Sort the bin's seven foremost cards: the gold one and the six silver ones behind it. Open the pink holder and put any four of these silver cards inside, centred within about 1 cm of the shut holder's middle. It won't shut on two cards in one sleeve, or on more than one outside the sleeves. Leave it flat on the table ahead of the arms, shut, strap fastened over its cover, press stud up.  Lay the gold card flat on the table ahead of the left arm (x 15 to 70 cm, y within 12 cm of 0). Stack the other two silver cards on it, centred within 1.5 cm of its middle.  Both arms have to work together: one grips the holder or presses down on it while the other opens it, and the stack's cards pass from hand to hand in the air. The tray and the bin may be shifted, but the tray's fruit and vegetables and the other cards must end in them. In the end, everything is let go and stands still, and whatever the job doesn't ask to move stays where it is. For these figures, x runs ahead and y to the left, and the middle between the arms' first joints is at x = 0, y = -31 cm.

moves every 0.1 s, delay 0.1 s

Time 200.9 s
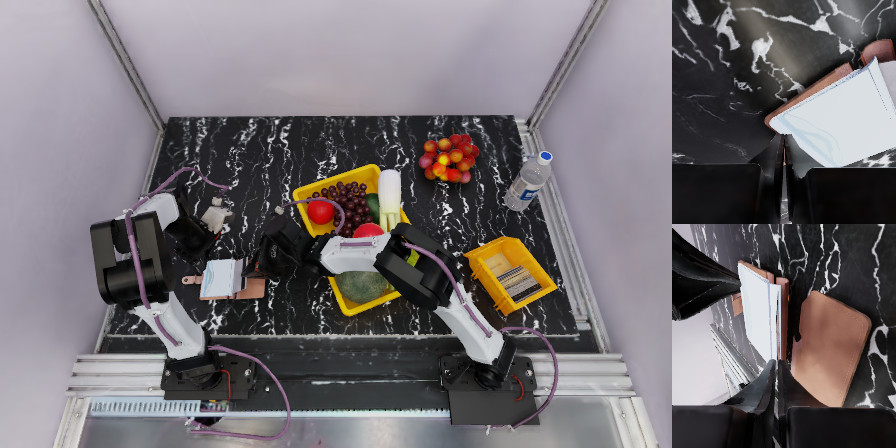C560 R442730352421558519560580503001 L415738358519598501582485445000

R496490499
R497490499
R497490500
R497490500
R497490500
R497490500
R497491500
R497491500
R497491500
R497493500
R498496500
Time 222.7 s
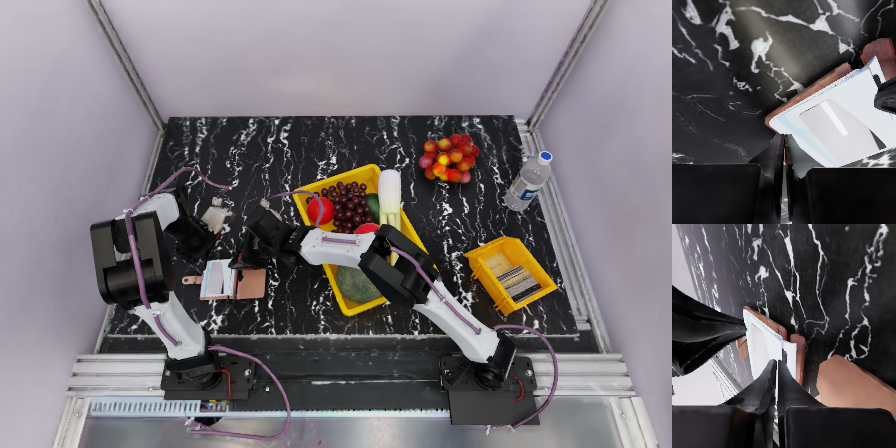C560 R432734360425563523564577501000 L415738357519598501582485445000

R499500500
R498500501
R497500501
R496499500
R497499500
R498499499
R506497497500500498500
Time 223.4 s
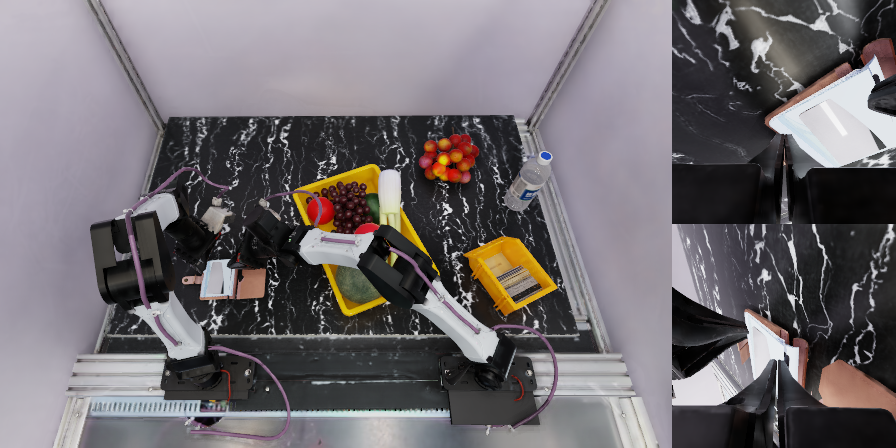C560 R431734360425562523564577501000 L415738357519598501582485445000

R514495495500500497500
R523494491500500492500
R531493486500501488500
R538494482500501482500
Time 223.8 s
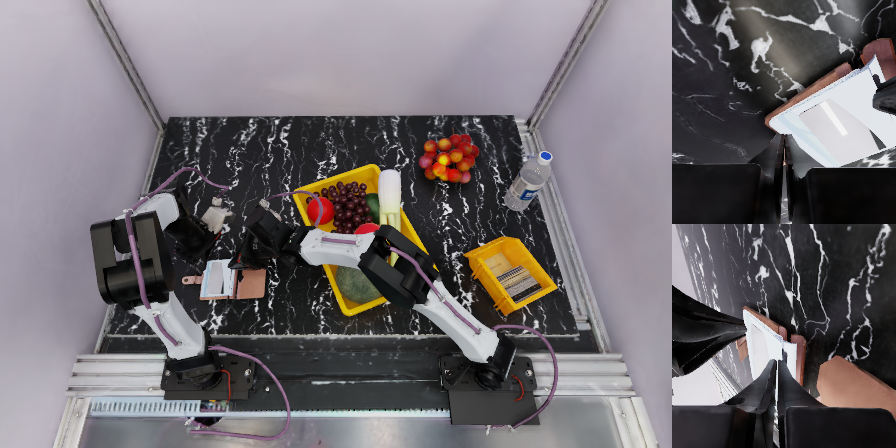C560 R433734359426564523566576501000 L415738357519598501582485445000

R541494479500501479500
R533493482500500482500
R528494486500500485500
R521494492500500490500
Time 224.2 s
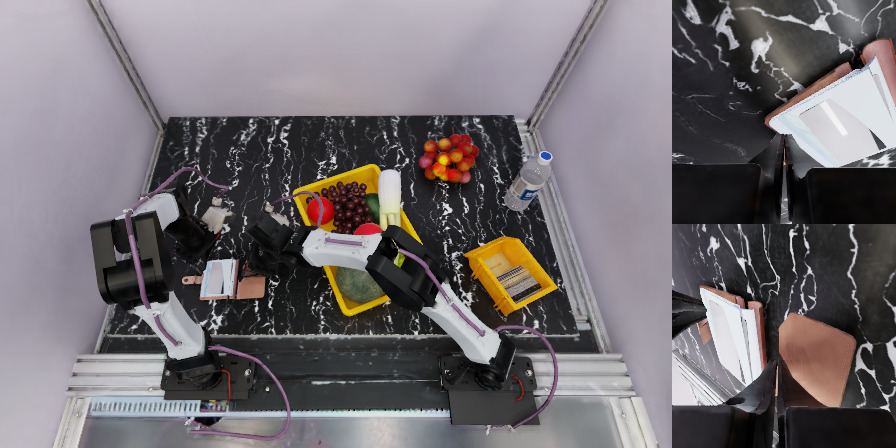C560 R441736354439576523578563501000 L415738357519598501582485445000

R515492496501501494500
R513490497501501496500
R512490497501501496500
R512490497500501496500
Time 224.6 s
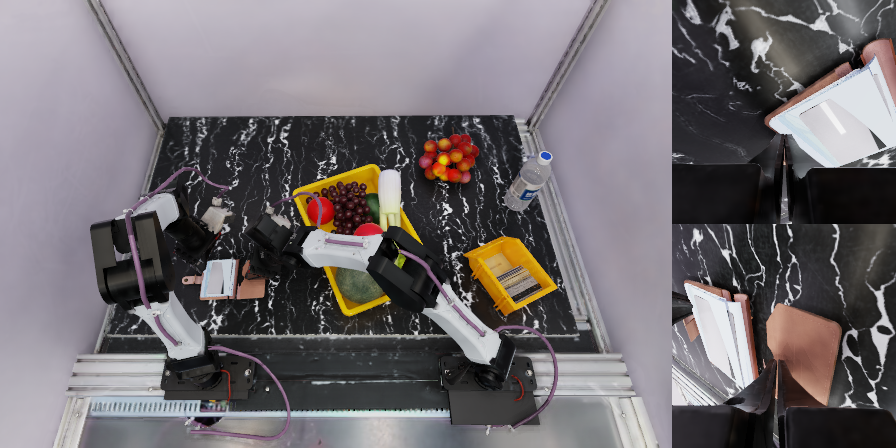C560 R443737354442578523580560501000 L415738357519598501582485445000

R512490497500500497500
R510491498
R504491499
R500493501
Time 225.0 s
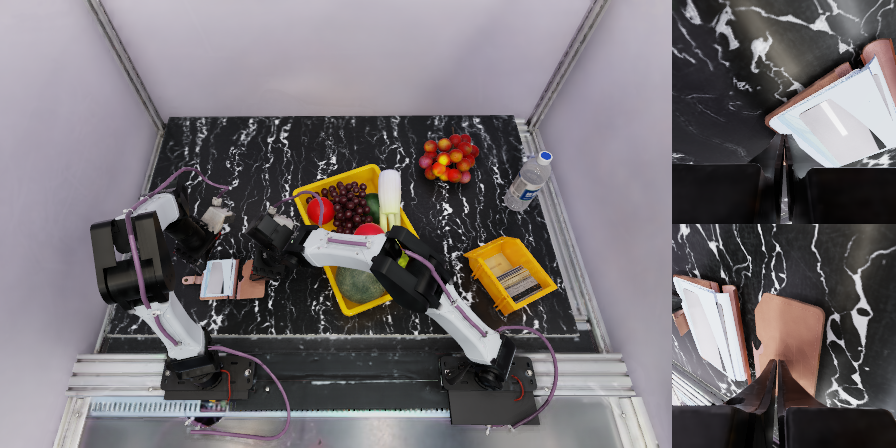C560 R446736352445580523583556501000 L415738357519598501582485445000

R498496502
R498499502
R497499501
R496499501
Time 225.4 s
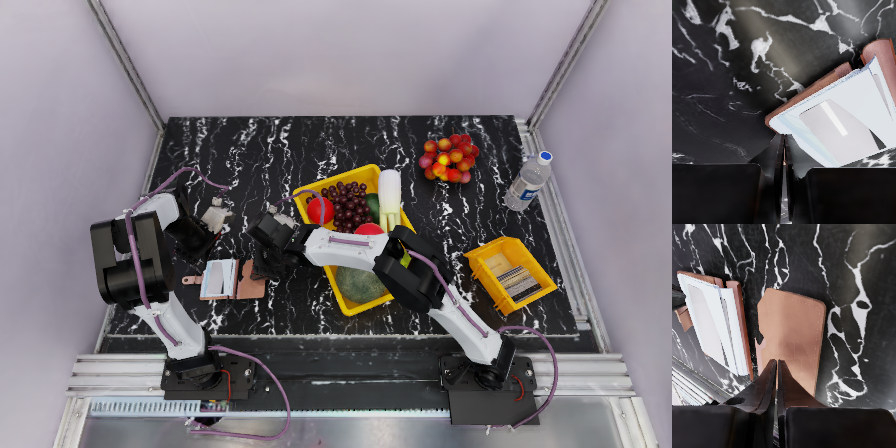C560 R447734352445580523583556501000 L415738357519598501582485445000

R496499501
R497499501
R497499501
R498500500
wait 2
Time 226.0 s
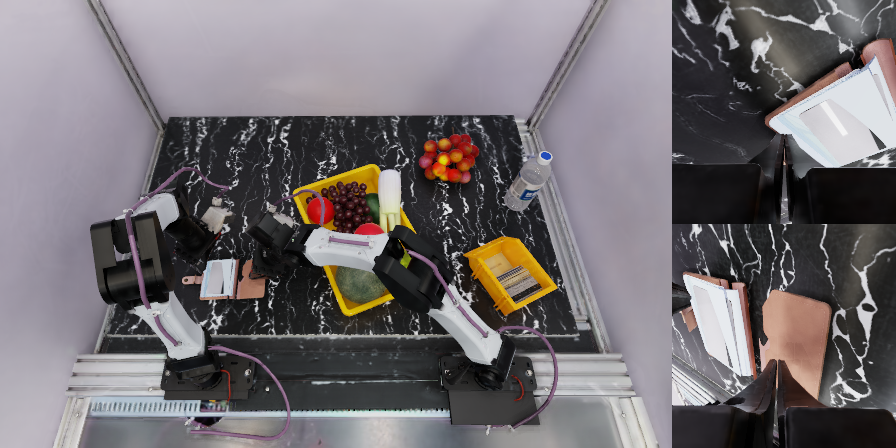C560 R446734353444579524582557502000 L415738357519598501582485445000

hold
R500502499
R500502499
R500505499 L501494500
R500508499 L501487500
R500511499 L502479500500498499514
R501513499 L503472500500496498506
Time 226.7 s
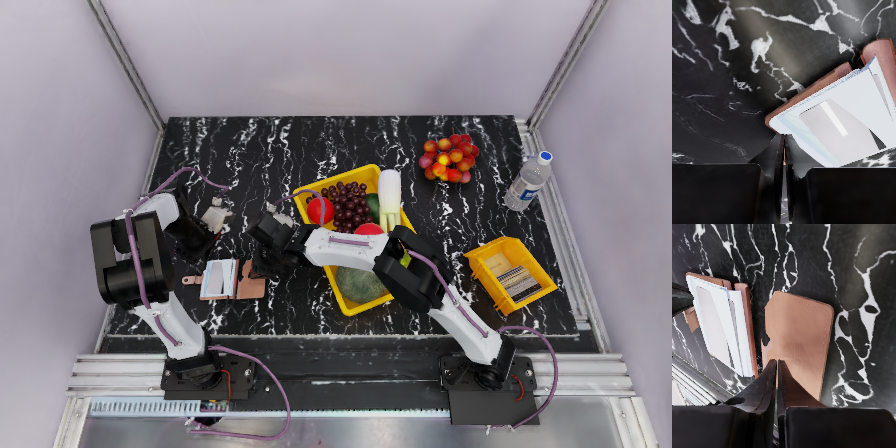C560 R446734353443579524582558502000 L415738357519598501582485445000

R501515500 L505472501498489497507
R500517500 L505473506498483496500
R500515500 L504476510499478496507
R500515499 L505479510498475495507
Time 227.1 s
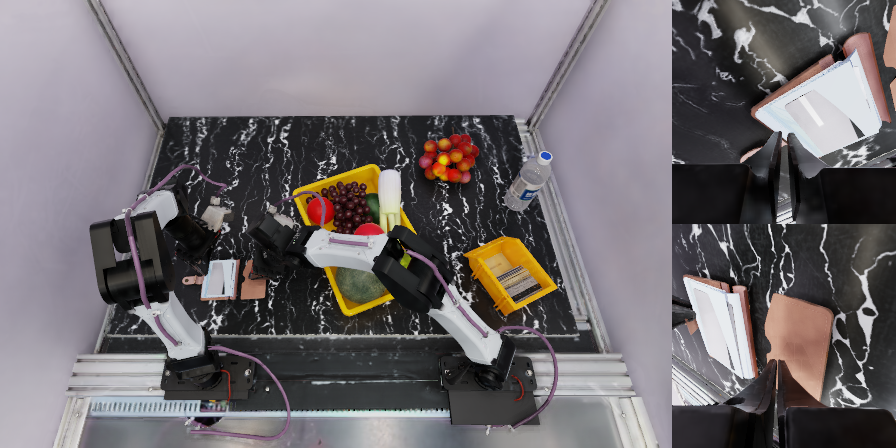C560 R446735353443578524581559502000 L417735356523597497585478452005

R501516499 L505483508496473495510
R502516499498501497500 L504485509496472495506
R502516499498501497500 L502485510496472495509
R502516499498501497500 L502484511496472495506
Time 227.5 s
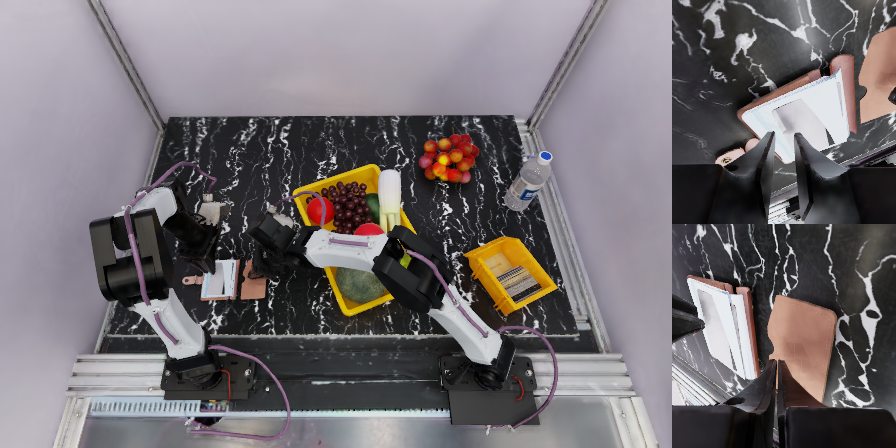C560 R445735353442578525581559502000 L421734356529596497592471473016

R502514499 L502485511497473496508
R501508499 L502487511497475496505
R501506500 L500492510499481497500
R501505500 L498497510500487499500
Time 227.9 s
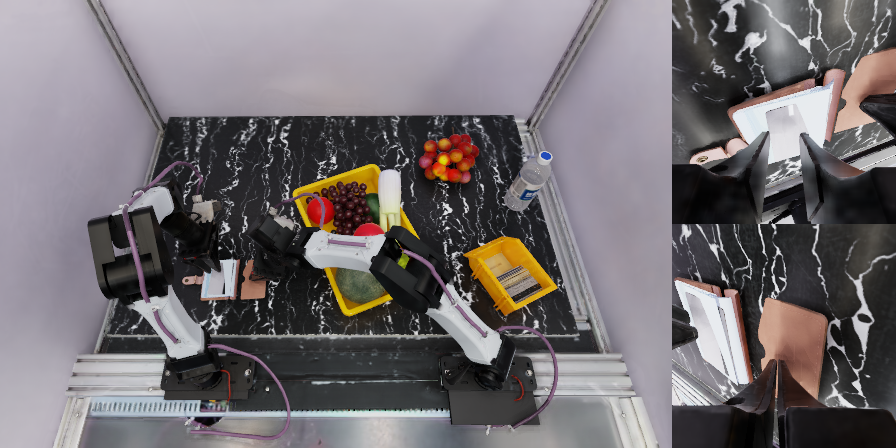C560 R446737353443579524581558501000 L424734356535594498594465498024

R501505500 L495501510502492500500
R501505500 L495506510503495501500
R501505500 L495505509503496501500
R501505500 L495505508503497501500
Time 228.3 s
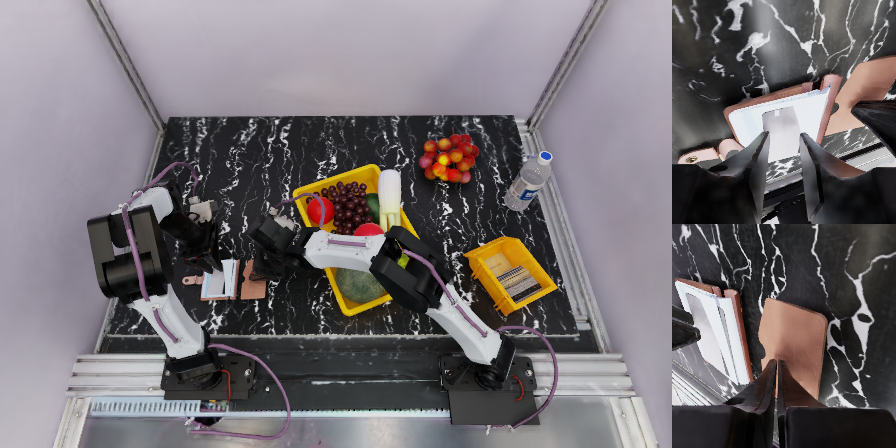C560 R446737353443579524581558501000 L424734356536593498593464502024

R501505500 L494505508503497501500
R502505500 L494505508503498501500
R502505500 L498505509503498501500
R502505500 L502505509503498501500
R502505499 L506505509503498501500
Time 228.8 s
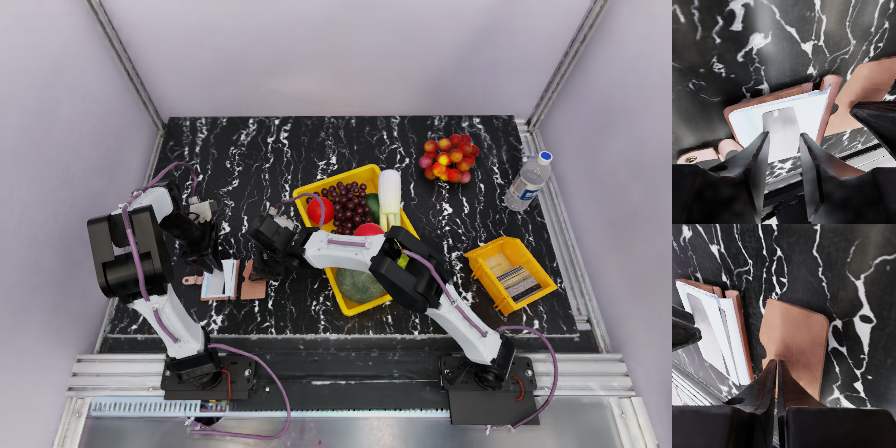C560 R445737353443579524581558501000 L424734356536593498593464503024

R502504500 L508505509504498501500
R502505500 L512505509504499501500
R502505500 L514505509504500501500
R502505499 L515505508504500501500
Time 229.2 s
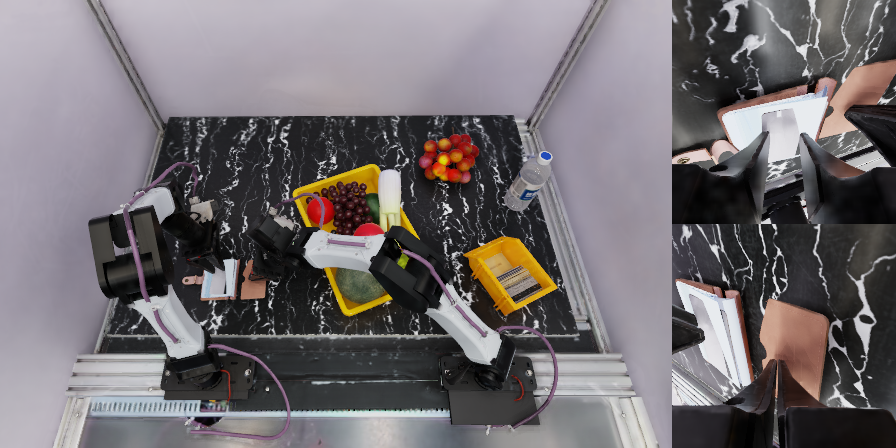C560 R445737353443579524581558501000 L426734357536593498593465505024

R500500500500500500500 L500500500500500500500
L500500500
L492500500
L491500501
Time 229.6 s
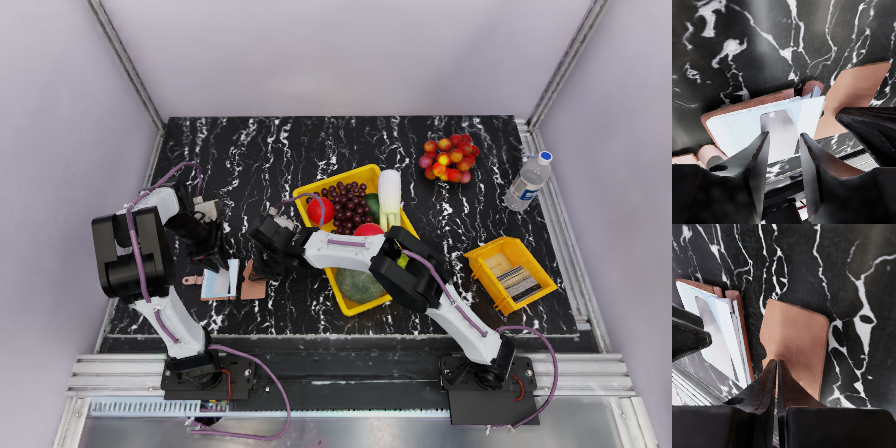C560 R445737353443579524581558501000 L428734357536593498593464505024

L491500501
L491500501
L491500501
L491501501
